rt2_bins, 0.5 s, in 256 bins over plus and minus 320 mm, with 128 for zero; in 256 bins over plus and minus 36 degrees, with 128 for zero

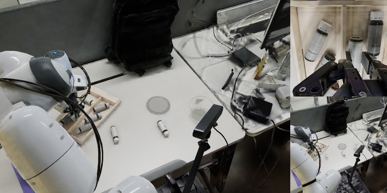R 631 -41 50, -2 0 -100, 87 50 -2, 20. Camera -171 6 1002, 59 -30 -75, -44 -90 0

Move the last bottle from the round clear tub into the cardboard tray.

0 128 128 128 128 128 128 147
